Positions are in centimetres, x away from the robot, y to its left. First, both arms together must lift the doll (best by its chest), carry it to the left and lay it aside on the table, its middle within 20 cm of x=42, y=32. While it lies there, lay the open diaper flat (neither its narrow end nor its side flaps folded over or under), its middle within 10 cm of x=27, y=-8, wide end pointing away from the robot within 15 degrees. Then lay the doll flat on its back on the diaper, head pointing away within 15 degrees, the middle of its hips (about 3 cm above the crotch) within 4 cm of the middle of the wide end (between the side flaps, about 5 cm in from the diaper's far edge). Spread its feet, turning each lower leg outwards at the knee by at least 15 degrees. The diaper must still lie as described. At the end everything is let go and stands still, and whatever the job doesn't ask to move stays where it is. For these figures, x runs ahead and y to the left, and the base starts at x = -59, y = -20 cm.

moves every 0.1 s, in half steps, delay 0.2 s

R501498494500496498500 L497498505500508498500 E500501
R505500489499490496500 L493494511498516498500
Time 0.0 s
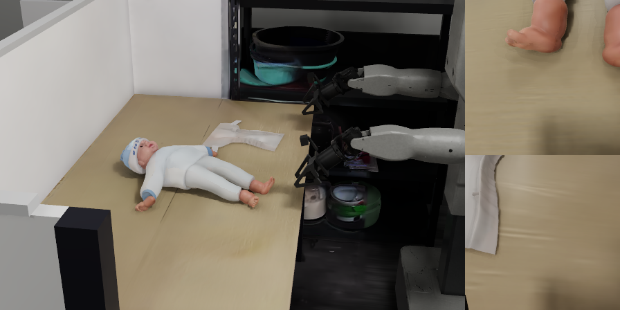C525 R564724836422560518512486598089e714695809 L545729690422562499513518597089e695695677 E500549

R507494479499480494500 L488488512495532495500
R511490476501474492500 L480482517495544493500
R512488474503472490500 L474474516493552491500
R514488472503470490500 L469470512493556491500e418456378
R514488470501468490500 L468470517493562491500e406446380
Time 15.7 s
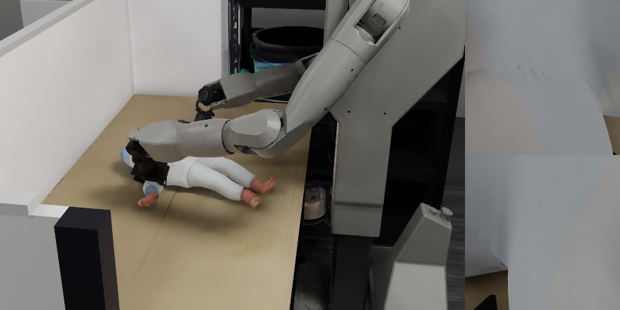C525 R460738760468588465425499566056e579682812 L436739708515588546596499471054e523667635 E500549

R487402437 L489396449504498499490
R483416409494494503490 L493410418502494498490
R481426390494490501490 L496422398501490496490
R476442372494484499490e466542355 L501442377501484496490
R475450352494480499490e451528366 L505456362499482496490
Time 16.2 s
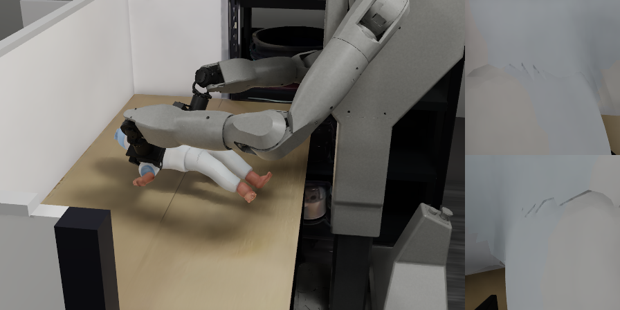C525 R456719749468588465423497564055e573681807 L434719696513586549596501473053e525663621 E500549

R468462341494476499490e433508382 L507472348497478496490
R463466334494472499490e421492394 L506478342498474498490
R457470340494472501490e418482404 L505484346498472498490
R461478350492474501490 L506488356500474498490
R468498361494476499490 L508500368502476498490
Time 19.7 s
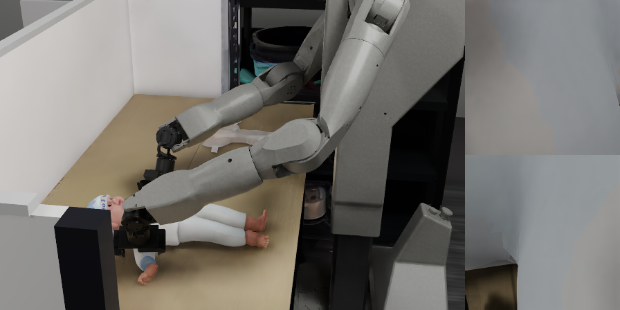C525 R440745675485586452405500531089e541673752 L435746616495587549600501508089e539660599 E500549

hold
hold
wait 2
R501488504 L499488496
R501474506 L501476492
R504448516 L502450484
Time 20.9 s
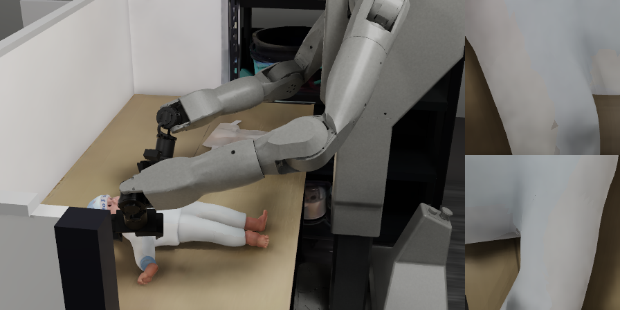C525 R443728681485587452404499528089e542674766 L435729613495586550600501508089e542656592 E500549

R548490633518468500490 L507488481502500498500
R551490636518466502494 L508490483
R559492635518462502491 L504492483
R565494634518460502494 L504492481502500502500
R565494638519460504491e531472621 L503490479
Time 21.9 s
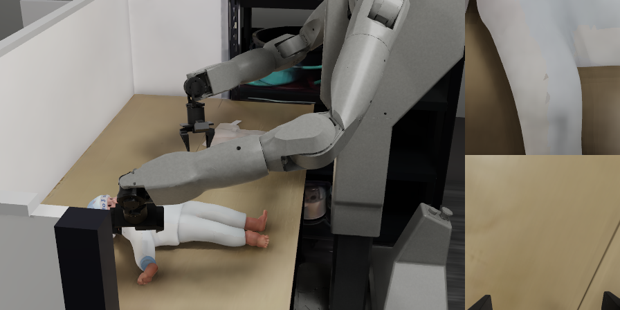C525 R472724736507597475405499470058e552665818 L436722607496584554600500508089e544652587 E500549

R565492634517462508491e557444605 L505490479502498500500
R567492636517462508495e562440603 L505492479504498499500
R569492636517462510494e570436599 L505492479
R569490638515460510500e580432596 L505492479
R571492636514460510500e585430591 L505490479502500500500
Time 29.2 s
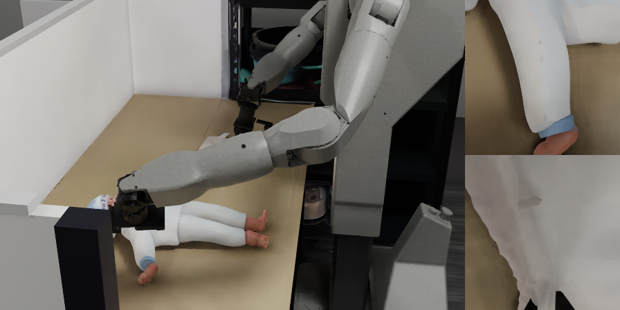C525 R502745787484599504481501402009e584648852 L439714596495580560600500508089e545646582 E500549

R461498364496488501491
R470502373496488501491
R472504387498490500491
R472504417498492502491
R477506437
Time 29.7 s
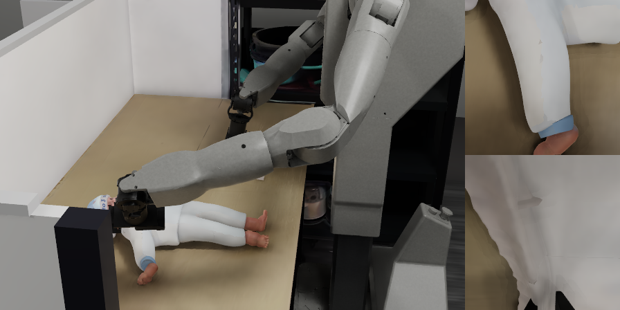C525 R495746759484599502489500401009e572661838 L439714596495580560600500508089e545646582 E500549

R491506463
R496508482
R497502494
hold
R500498498500498500531
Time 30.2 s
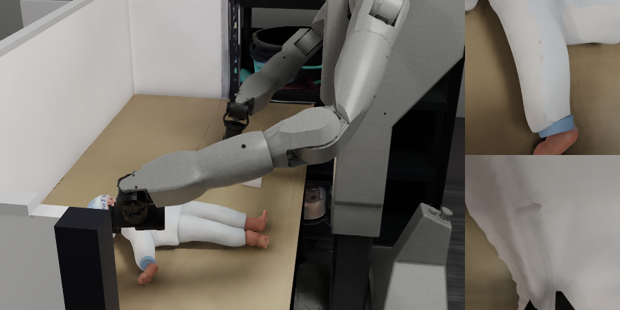C525 R492748750484599501491499400009e568665831 L439714596495580560600500508089e545646582 E500549

R500498498500498500531
R500498498500500500525
R500498498500500500506
hold
hold
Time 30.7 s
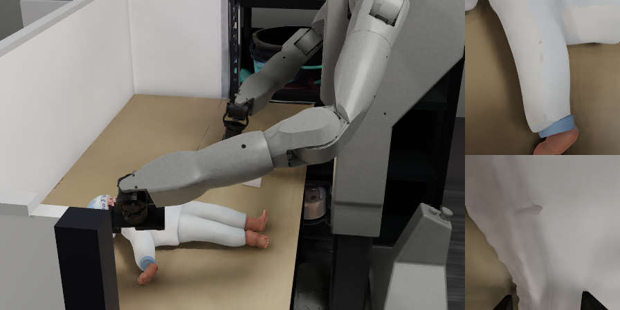C525 R492748751484599501492500400038e567665831 L439714596495580560600500508089e545646582 E500549

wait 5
R502486500
R502474500
R504444499
R504422499
R490418497500512498505
R478430489497522494505
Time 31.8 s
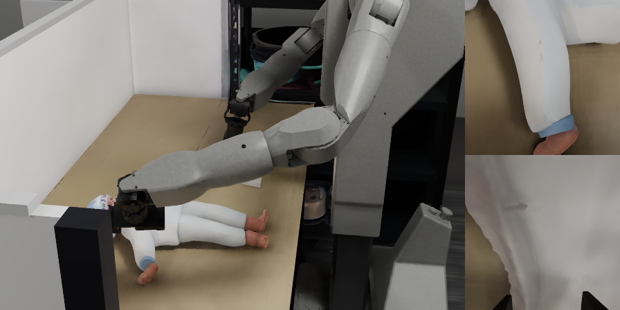C525 R494739748485599501492500400038e566665830 L439714596495580560600500508089e545646582 E500549

R465454468494536487511
R460470447493544481508
R453480436491550479513 Le501490492
R452480432487550482509 Le501488490
R451480438487552482513 L499496494
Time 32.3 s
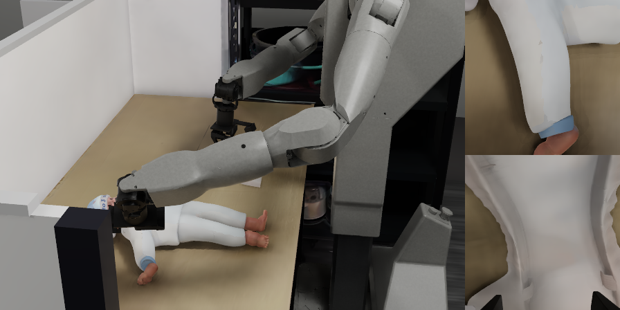C525 R487728742499600501461500408053e559665824 L438714597495579561600499508089e545646582 E500549

R451482440485552482509e448500445 L497496496
R451482438483552482513e451494452
R444478445484552486509 L502502502
R444478447482552486513
R453484440480552487509
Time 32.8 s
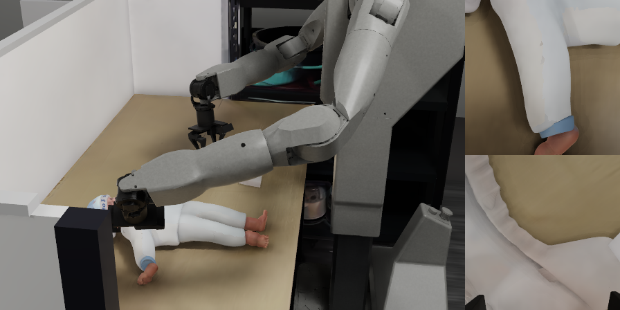C525 R475723728511598486423499436073e549668810 L438713596495580560600500508089e545645581 E500549

R457488437478552489510e484506460
R461492437476552489506e491508463
R456488445477550491506
R450484446477552495500
R458486441475552495500
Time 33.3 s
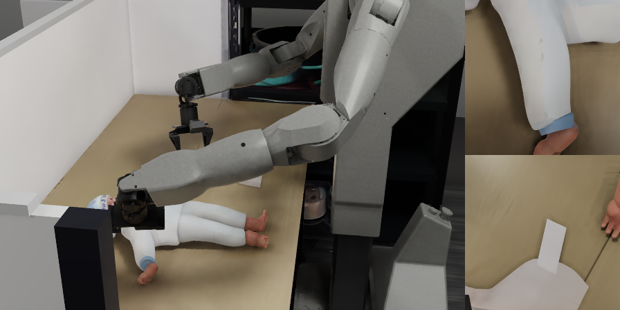C525 R462718714508592462403499477086e546671798 L438713596495580560600500508089e545645581 E500549

R465492438475550495500
R471496439475548497500
R470496442478546499500 Le503490492
R480498454484534500500 Le503490492
R491500465488522500500 L500496498
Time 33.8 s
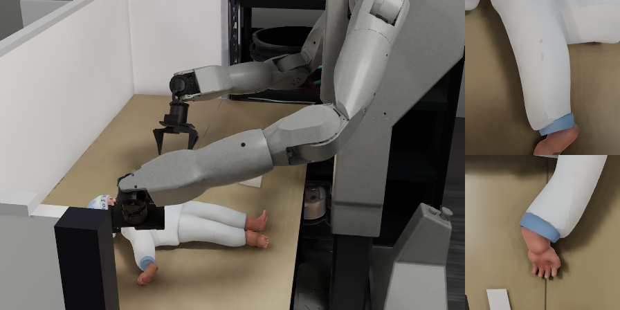C525 R449713702486583445403498522088e550678786 L439714596495580560600499509089e545644581 E500549

R500500484494510499500 L498496498
L502502502
R501504504 L502504502
R499502504 L502504502
R499502504
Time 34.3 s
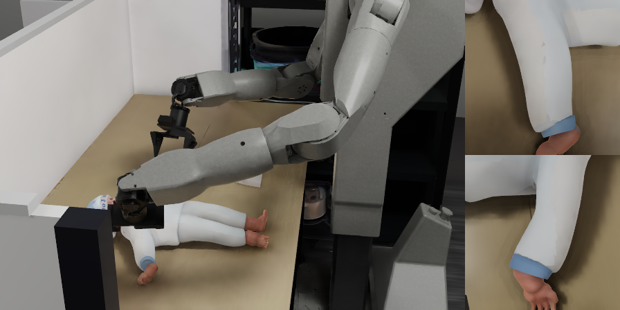C525 R448713696481580443405500531088e553681778 L438713596495579560600500508089e545643580 E500549

R499500504
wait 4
R494512489502500498500 L499512510496498501500
R489524477506500497500 L499522522492498499500
R479548452514498496500 L500546546486498498500
R475558425518496496500 L501568564483498496500
R476568414512496496500 L502586574488498498500
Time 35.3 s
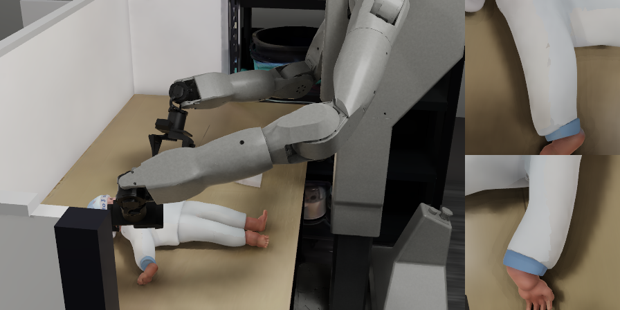C525 R446719696482583447405500532088e551680774 L437716598493583555599501511089e545645581 E500549

R477572420506496497500 L501596583494500499500
R483576438 L502590570
R489574449 L500582557
R492556459 L498564541
R493546465 L497550535
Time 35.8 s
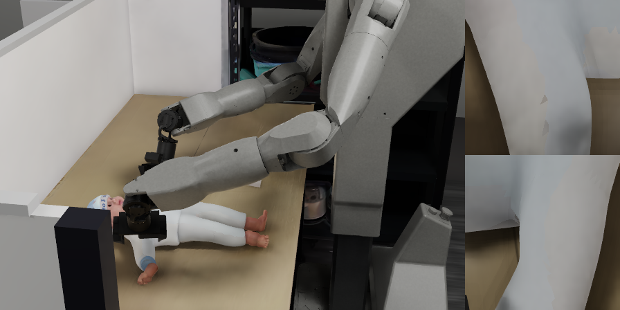C525 R441738679485587452405500531088e544675757 L437737614494587549599501512089e543652588 E500549

R494528471 L496532527
R492512475 L496522517
R494500487498500502460e488490500 L497512508502500500460
R495496493498500502460e491494507 L497504505502500500460
R498498500500498500460 L498502502500500500460
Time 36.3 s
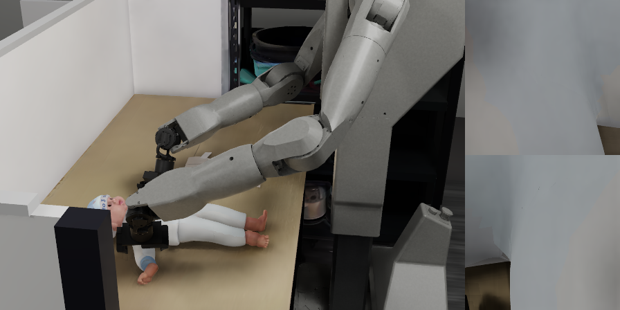C525 R440746674485586452405501531075e541672749 L437745618494587549599500512076e541657594 E500549

R499500504500498500460 L499502508500500500460
R500498502500498500460 L499500506500500500460
R500498502500498500460 L499500506500500500460
L501502506500502500460
hold
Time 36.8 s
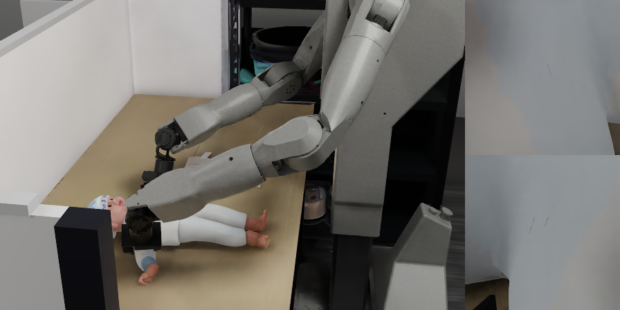C525 R439746673485586452405501531056e540671749 L437745618494587549599500512054e541657594 E500549

hold
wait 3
R500490500 L500490500
R500480500 L500480500
R500460500 L500460498
R503440492 L502442500
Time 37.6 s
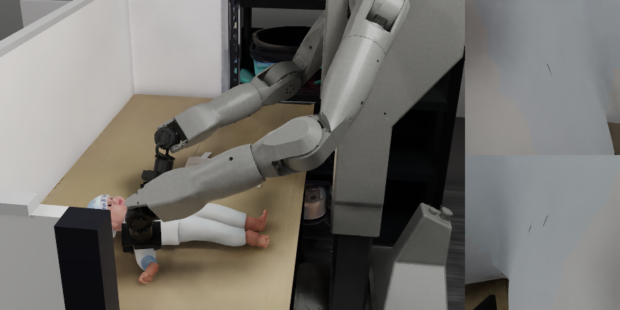C525 R439745675485587453405500531056e540672751 L437745619494587549599500512054e541656593 E500549

R501422496 L500418502
R499412506e491500552 L497406508
R498414531e489498570 L498410533
R497416551 L498416557
R499432579 L495428583
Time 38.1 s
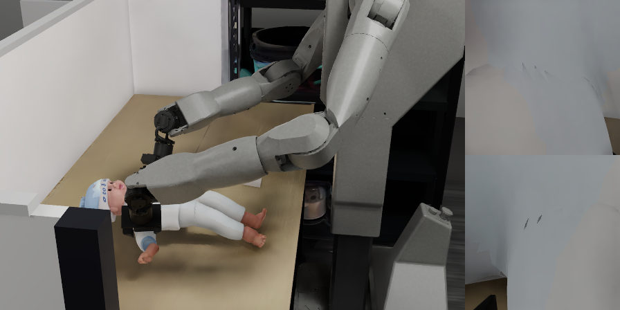C525 R439729678485587453405500531056e540672761 L438730622495588547599499511053e543653588 E500549

R501444597 L495438598
R503458611 L494450616
R502468619498502498490 L491456624
R501476625 L489466629
R501480625498504500490 L489468631502502502490
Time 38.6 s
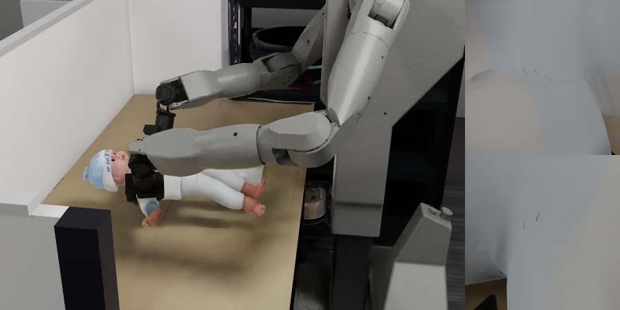C525 R439717702485587453405500530056e541672781 L438718646496588548599499511053e542653590 E500549

R501486627e531500577 L489474631
R501492627 L491480630e468532565
R503504625 L491490630504502499490e469536571
R507512624497502496490 L493498630
R507514624 L493502630
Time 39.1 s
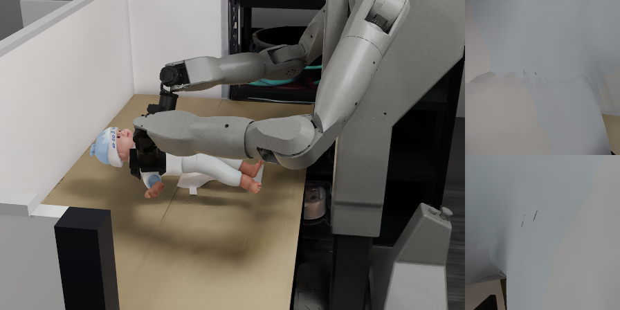C525 R438715733483587454405499532056e547671800 L436716677495588548600500510053e535660603 E500549

R504516621498502498490 L491504626
R503526615 L492514622
R505534608 L493522614502502500490
R504548590 L493536596
R504556574 L493546580
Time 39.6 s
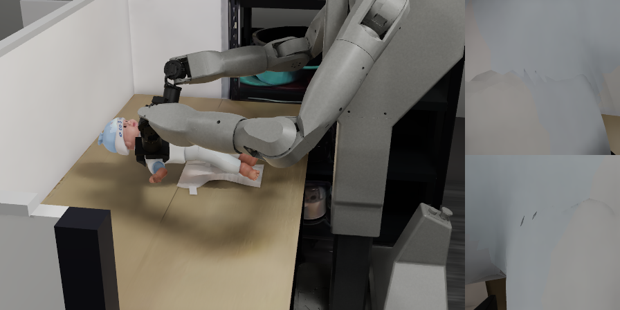C525 R438721763483587454406499533056e552669813 L435722707496587548600500509053e529667621 E500549

R504564546 L496554557
R504568526 L497560537
R503566506 L496558517
R503564494 L498560502
R502550486 L497550492
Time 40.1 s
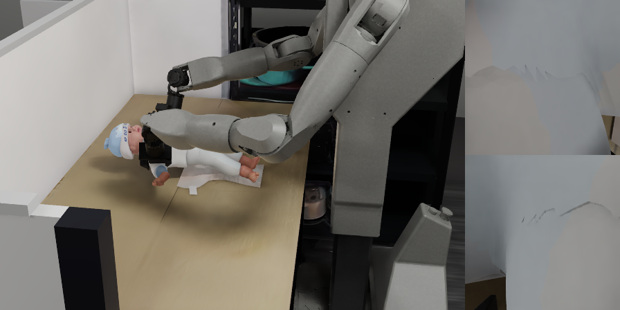C525 R439736778483587454406500535055e554669815 L435736722497587550600499507053e527671636 E500549

R502540486 L497540490
R502526486 L497528492
R502520484 L492524489
R500514486 L492520487
R500510486 L492516485497498505490
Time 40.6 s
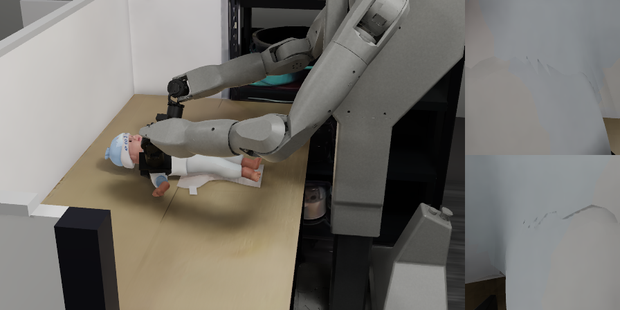C525 R438743778483587453406501535055e553670811 L435742722499586552600497507053e527672640 E500549

R498508488500498502514 L489514479495498505514
R499506492500498502511 L489514477495498505514
R497506494500498502522 L486514476495498505525
R494502497498504500513 L495508480499496496515
R492502499498504500520 L498504484499496496520
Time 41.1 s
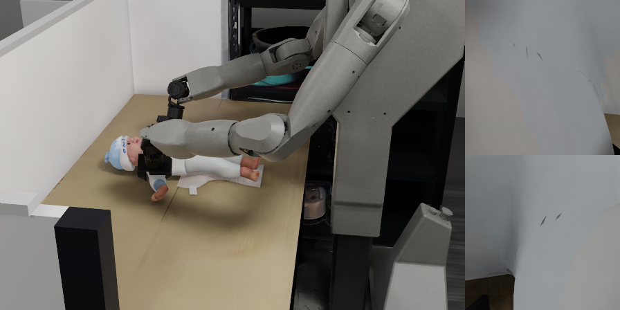C525 R439744778484587453405500532070e552670811 L434744721496587550600501506070e527672640 E500549

R492500499498504502514 L498502484499496496514
R491498495498504502508 L498502486499496496508
R493500493 L499502490
R493502495 L501502490
R493500493 L503502492
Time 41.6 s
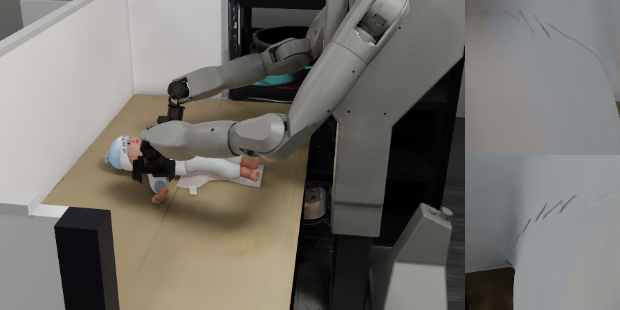C525 R439745779485587453405501532089e552670811 L433745720496587549600501506089e527672640 E500549

R493500493 L503502492
R495500493 L501502494
R497500496 L501502496
R500502498
hold
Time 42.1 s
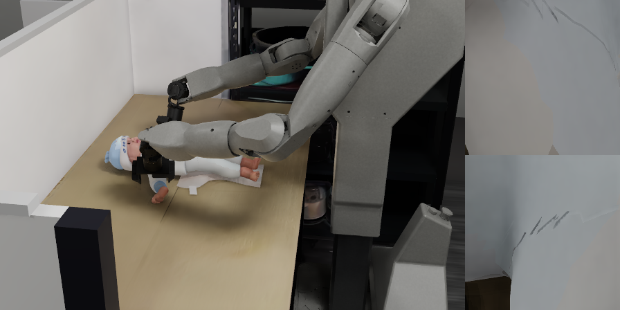C525 R438745778484587453406500533089e552670811 L433745719496587549600500507089e527672639 E500549

hold
R503486504 L501486494
R503472508 L501472492
R506442515 L499442482
R508420525 L499422476
R521418521502488502493 L498420472
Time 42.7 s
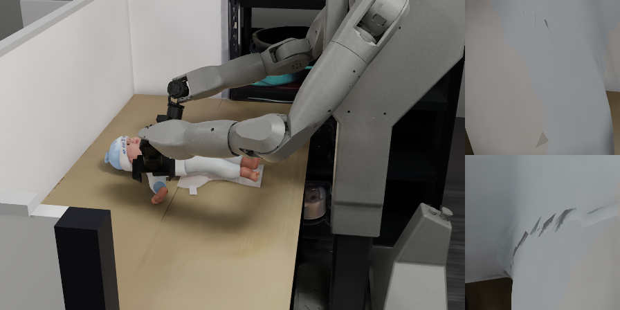C525 R439741777484587453406501533089e553669813 L434741717497587549600499508089e527671636 E500549

R532432514508478501493 L496432470503500504500
R553454491512460498481 L500454474
R567470470514448498486 L503470479504500501500
R570476464514444500477 L505484479
R569476460514444502485 L509488481504502499500
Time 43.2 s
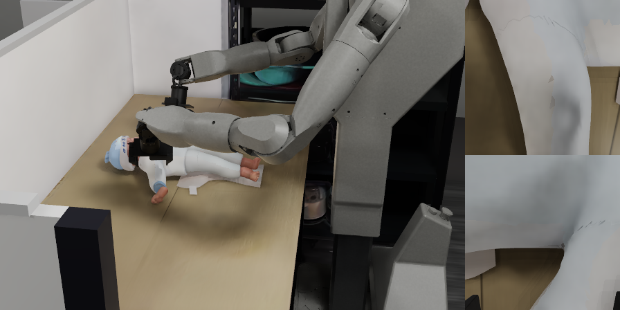C525 R449726777497589455400501509066e557665823 L432724711495586551600501508089e527668627 E500549

R569476460515442504477 L507486481
R568474466515442506486 L507486481504500499500
R568474466513442508477 L503482481
R568474464513442508485 L503482481504500501500
R570478464513442508481e494470529 L505484481504502501500
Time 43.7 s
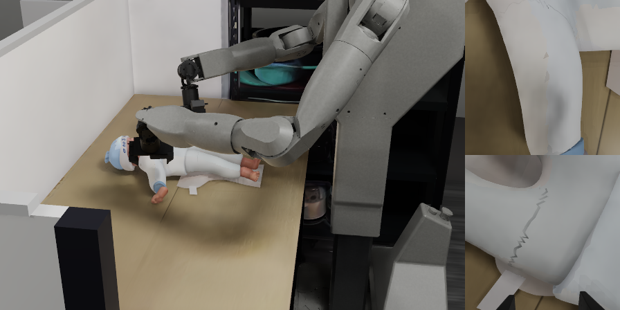C525 R467721764514594468409500459028e557662828 L434721706496584553600500508089e529667622 E500549

R569478462511442509490e490466530 L507484481504502501500
R564470467512442510492 L505484479504502501500
R558468468510444515500 L505484481
R563472461508442515494 L505484481504500501500
R573480459508442511500e487468522 L505484481
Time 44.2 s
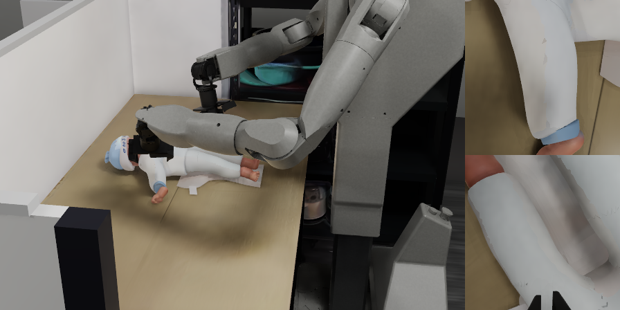C525 R484715753517598486440499420003e556657832 L434717701496583556600500508089e531666617 E500549

R571482462506444511500e483462523 L505486481504500499500
R558472468506446515500 L505486481504502499500
R531468479504460514500 L505488489
R526484484503472508500 L503492494
R516498496503486504500e487478510 L504496497
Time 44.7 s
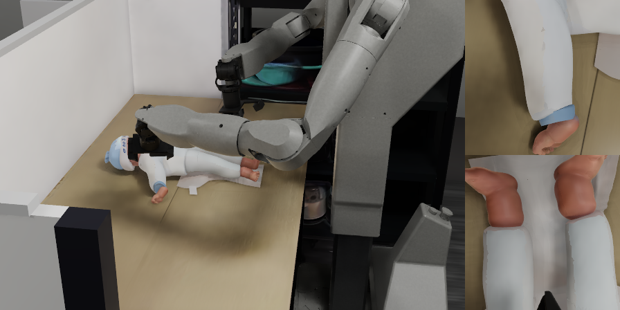C525 R501710743510599497483499402000e554652835 L435713697496581559600500508089e533665613 E500549

R506500501e487478510 L504498501
R493494507
R487490508
R495498507
R499500506
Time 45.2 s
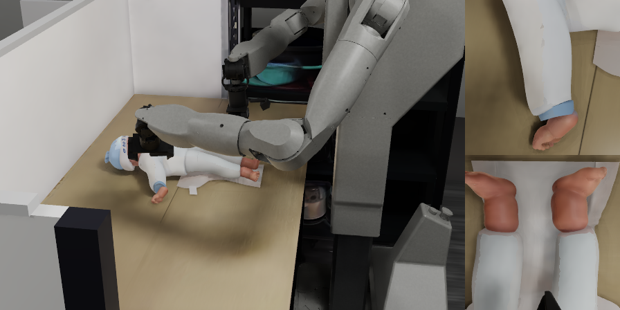C525 R503711742509600498489499401000e552650836 L435713696496581559600500508089e533665612 E500549

R499500506
R501500504
hold
hold
hold
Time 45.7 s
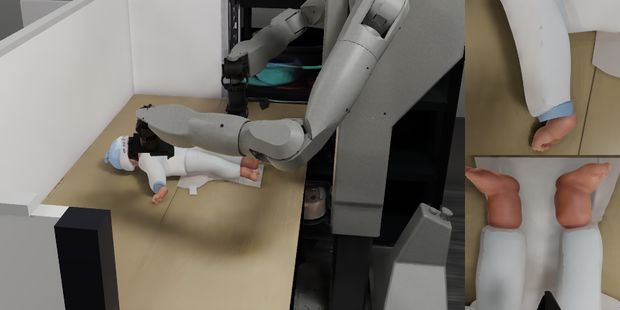C525 R503711742509600499489500401000e553649836 L436713697496581559600500507089e533665612 E500549

R498512500
R498526502
R500554502
R505580503e503510494
R510598503e505516489
R506594499
R495578495
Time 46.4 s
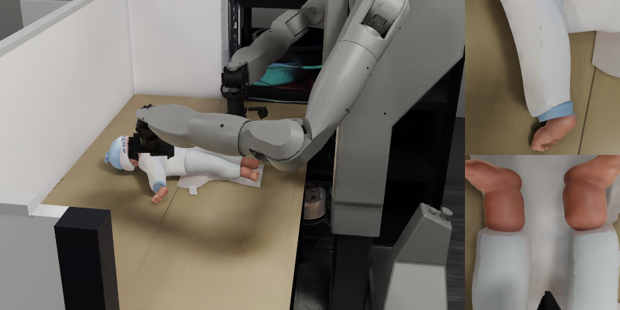C525 R503725745509600500488501401000e554651835 L436713697496581559600500507089e533665612 E500549

R503574494
R509564493
R509554493
R505536491
R505524493
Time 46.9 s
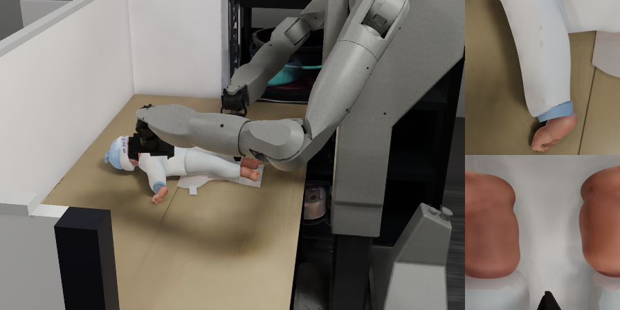C525 R501740745508600500487501401000e555656832 L436713697496581559600500507089e533665612 E500549

R506512499498498498522
R507506507498498498522
R505504507500498498540
R505504503500498498540
R505504503500500500540
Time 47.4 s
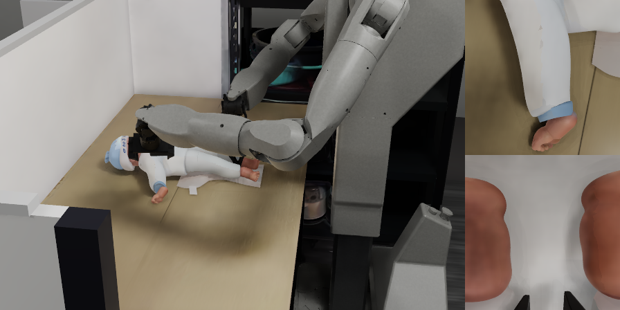C525 R502743744508600498488499401030e555657831 L436713697496581559600500507089e533665612 E500549

R502504502500500500540
R502502502500500500528
R502502500500500500513
hold
hold
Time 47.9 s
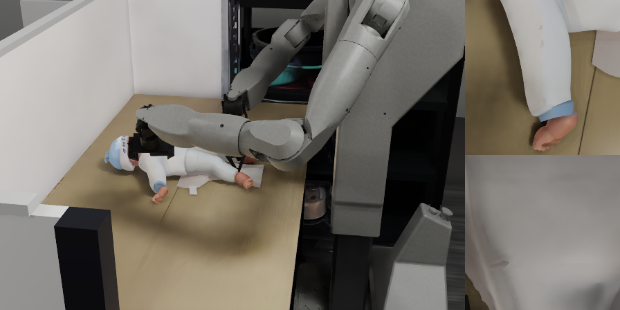C525 R502743745509600498489499401088e556657832 L436713697496581559600500507089e533665612 E500549

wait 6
R500486500
R500474500
R498442502
R496414501
R488382500
R484370502
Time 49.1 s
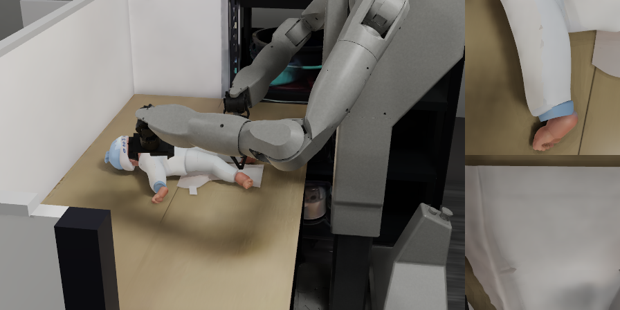C525 R505736745511599499489500401088e555654834 L436713697496581559600500507089e533665612 E500549

R490366503
R490368503
R492398503
R492428501
R496464501e479464509
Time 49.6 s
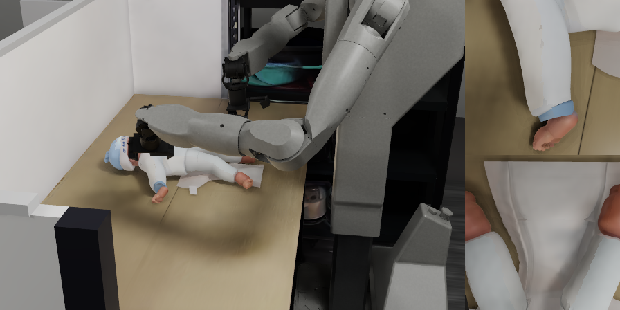C525 R503705744509600498489499401088e552645839 L436713697496581559600500507089e533665612 E500549

R500488502e485474506
R494494503
R490490501
R498496502
hold
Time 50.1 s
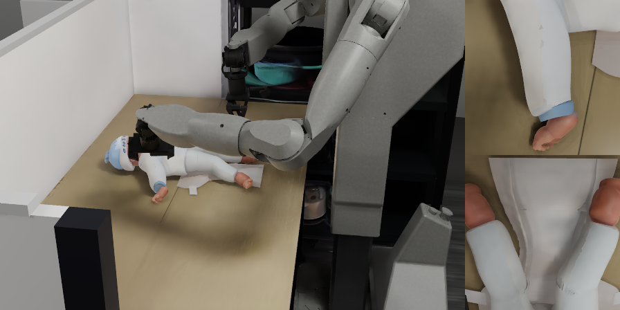C525 R503702744509600498489499401088e550641841 L436713697496581559600500507089e533665612 E500549

hold
hold
hold
hold
hold
